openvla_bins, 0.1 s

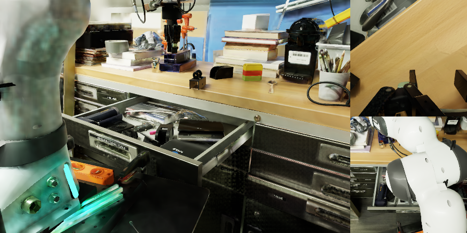R -12 -257 1060, 0 94 33, -30 -31 90, 53. Camera 584, 0 -94 -35

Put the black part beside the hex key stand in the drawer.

134 130 120 128 137 132 151
